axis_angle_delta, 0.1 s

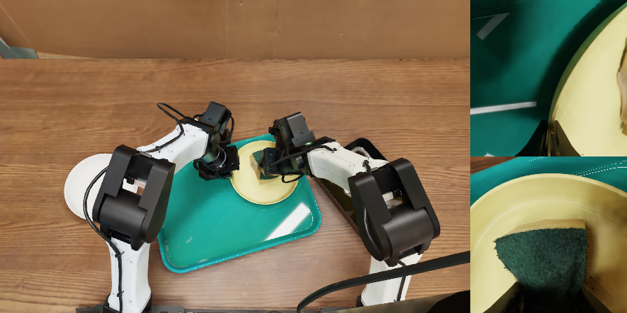R 385 -43 28, 27 41 -87, 16 -91 -38, 35. L 359 55 25, 1 -33 -95, 10 -94 33, 3. Camera -22 30 915, 44 1 -90, 1 -100 -1

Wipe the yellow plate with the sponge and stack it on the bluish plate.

right position: -1.6 3.2 -1.9; rotation: -0.71 0.70 -0.08 3.6; gripper: 3.1
left position: 0.1 0.3 0.0; rotation: 0.79 -0.12 0.61 0.6; gripper: 0.0
